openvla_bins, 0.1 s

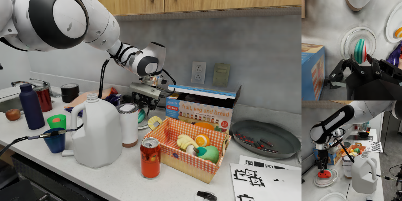R -44 56 902, -22 84 49, -93 -33 15, 59. Camera 448, -1 -93 -38

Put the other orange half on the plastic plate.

130 123 123 133 131 123 170
